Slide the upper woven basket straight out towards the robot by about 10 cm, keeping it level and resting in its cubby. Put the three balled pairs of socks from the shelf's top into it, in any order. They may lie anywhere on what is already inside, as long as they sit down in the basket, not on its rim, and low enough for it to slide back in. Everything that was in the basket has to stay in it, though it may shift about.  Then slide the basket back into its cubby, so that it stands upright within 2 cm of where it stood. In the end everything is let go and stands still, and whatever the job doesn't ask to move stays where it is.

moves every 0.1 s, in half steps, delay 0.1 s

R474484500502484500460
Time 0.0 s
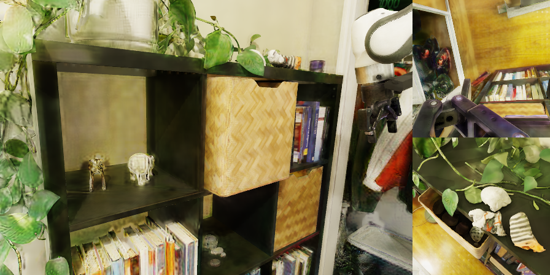C511 R634535427530595501412528461088e657427323

R447466498506468501460
R421450498508454501460
R409436498511446502460
R405428499512444502468
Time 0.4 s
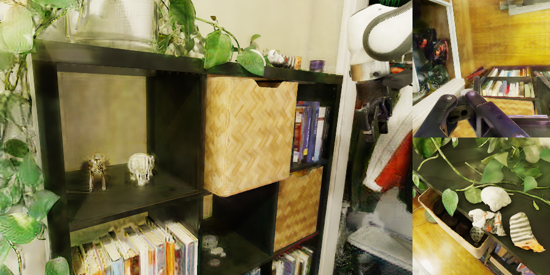C511 R627533427530595506418529450062e658428321

R409426498511442504477
R409428500511442504487
R409430500511442502500
R409432500511442502500
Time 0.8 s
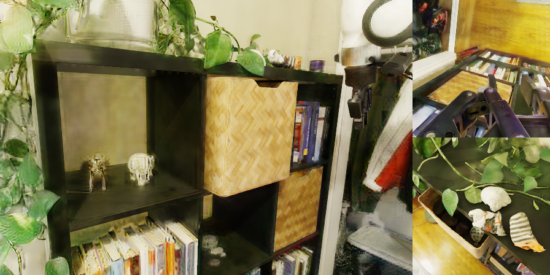C511 R614524426525595518434531431035e661429317

R407432500511442502500
R407432500511442502500
R407432500511442502500
R405430501511442502500
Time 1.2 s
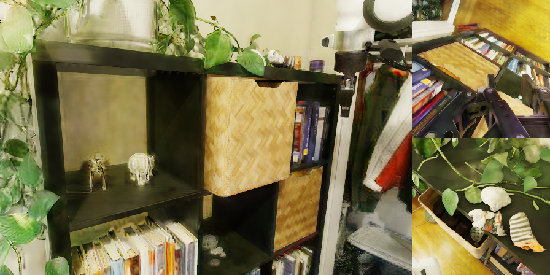C511 R601515425517594529455533417036e664430316

R405430501511442502500
R405430501511442502500
R405432501511442502500
R405434503511442502500
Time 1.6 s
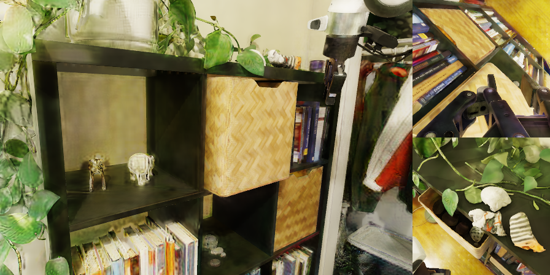C511 R587507425507593537479537410036e667430317

R404438505511444502500
R426454508506458501500
R425460512506456501500
R417462515506452501500
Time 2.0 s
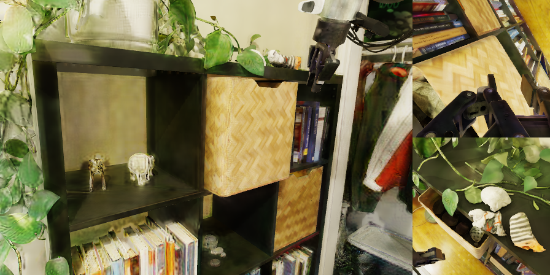C511 R576499424497591542502542409036e668430318

R412464518507446503500
R410466518507444503500
R416472519507446503500
R424476520504452501500
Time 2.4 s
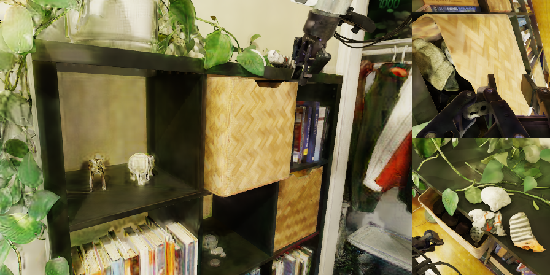C511 R565494426486589544523546414036e667429322

R434480516504458501500
R450484514502472502500
R455486511501476504500
R459488510501478504500
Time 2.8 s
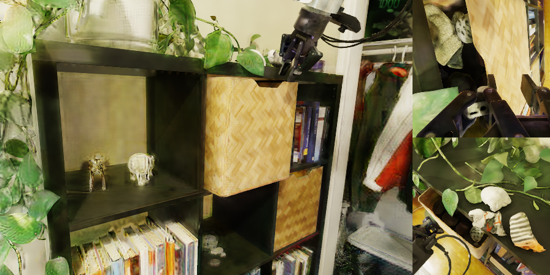C511 R558493428479588543539548421036e666428327

R461486510501478504500
R463486510501480504500
R465488510501480504500
R465488510501480504500
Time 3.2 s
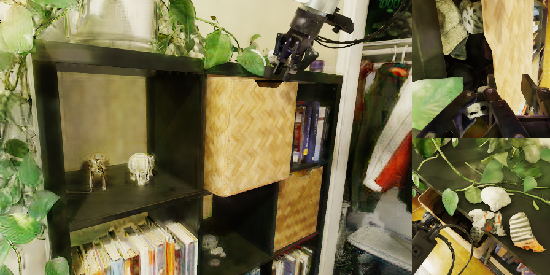C511 R555492428475587542545549425036e665428329

R465488510501482504500
R471488509500486502500
R477490506500490502500
R481490505498494502500
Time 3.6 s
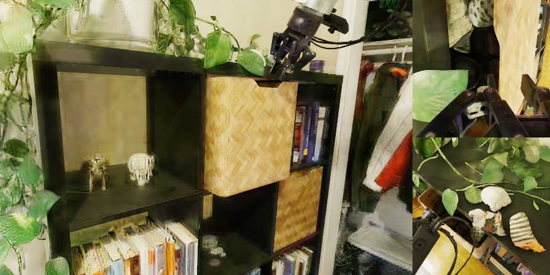C511 R552492429472587541550549429036e665428330

R483490505499496504500
R483490505
R485490504
R486492504
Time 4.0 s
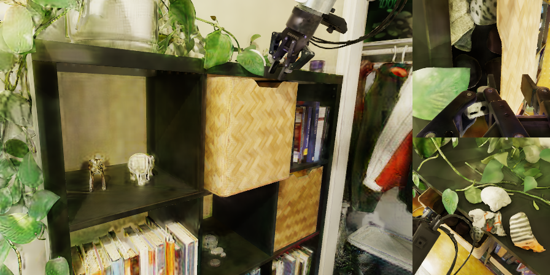C511 R551491429472587541550550429036e664427331

R490496504
R494498503
hold
hold
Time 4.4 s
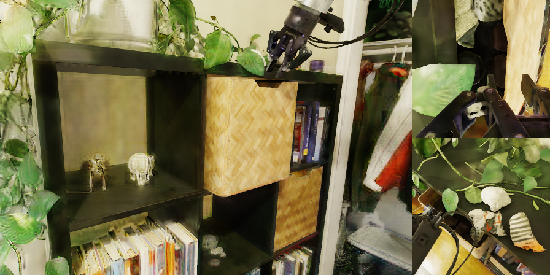C511 R550491430470587540550550430036e664427332

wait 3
R495512507
R489524518
R485540523
R486554525
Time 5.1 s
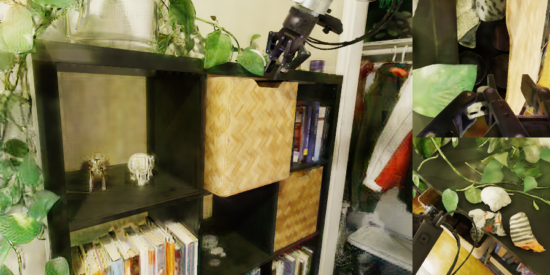C511 R549492431470586540550550430036e663427333

R489562518
R494568513
R501558506
R506546501
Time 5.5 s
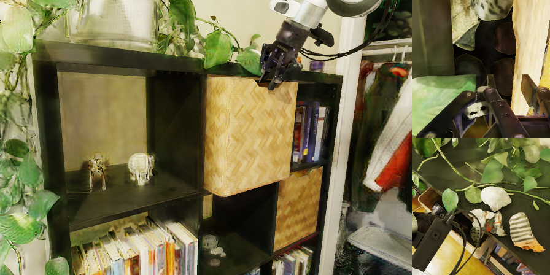C511 R546500434470587539551550429036e658426336

R510528500502500500465
R512514498502502500465
R514508500504502499467
R514506500504502499476
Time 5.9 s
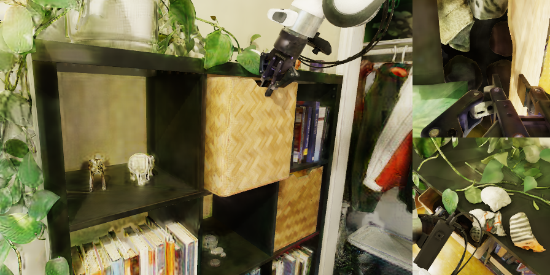C511 R546504434470587539551549429020e657426337

R511502502504502499484
R511502502504502499484
R511502502504502499484
R511502502
R511502502
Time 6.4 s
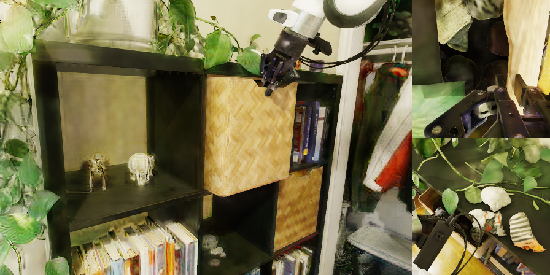C511 R546504434470587539551549430017e657426337

R511502502
R511502502
R516492485493502493490
R523480468486500488490
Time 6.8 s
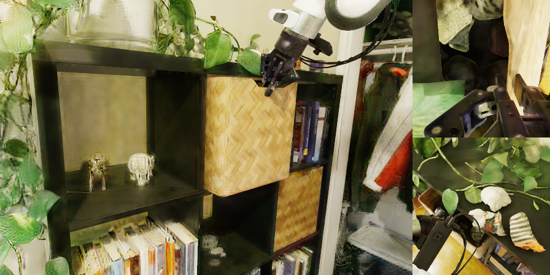C511 R546504434469586540551551431017e657426336

R537478441479500483490
R548474418475498480490
R551474397471496482490
R548472383469494483490
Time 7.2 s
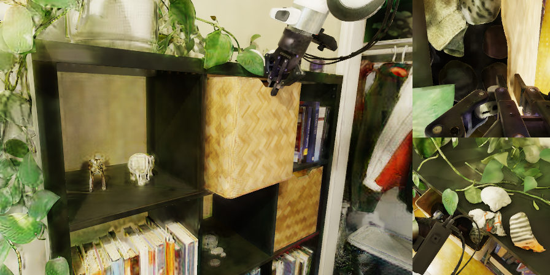C511 R551504431476590537553543427014e659427335

R544472378469492485486
R537472385472490486488
R528470396474490490489
R522470409474490490490
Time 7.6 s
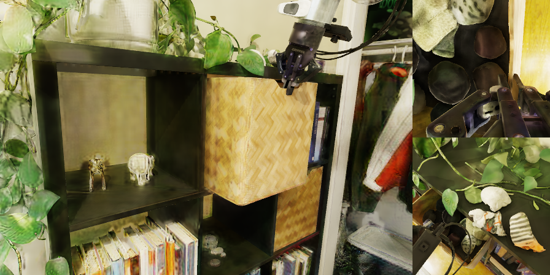C511 R558503419485595527556530423010e664427332

R516468421474490492491
R508466432477490494491
R496466452482490499527
R488466465486490500528
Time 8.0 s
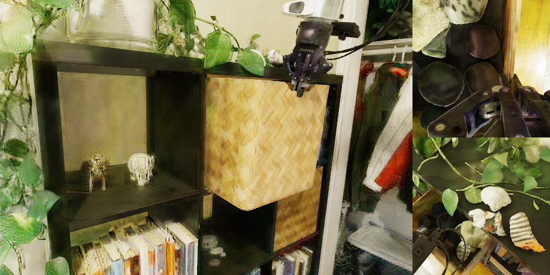C511 R563504413491598520557522421008e666428331

R484470474488490502527
R481480481488490502518
R479492485486490500509
R480496487486490500500
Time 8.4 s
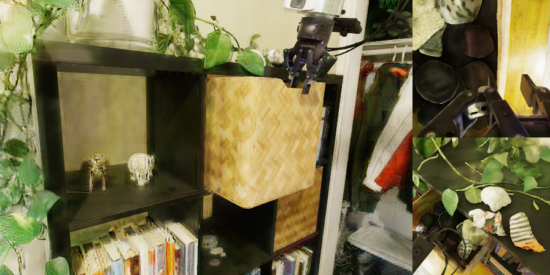C511 R563502413490598520557522421035e667428330

R478496487486490500500
R475494484488492500500
R475492482488492500500
R473490480488492502500
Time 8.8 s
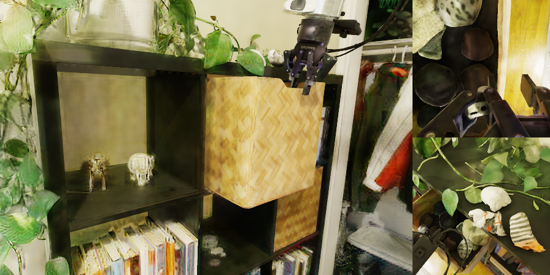C511 R564503414491598519558521421035e666428331

R475490480488492502500
R475490480488492502500
R477492483490492500500
R484494488492494499500
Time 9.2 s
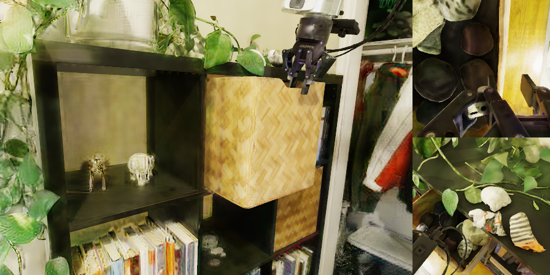C511 R562502413489598517559520421035e666428331

R491498495496496499500
hold
hold
R504500497
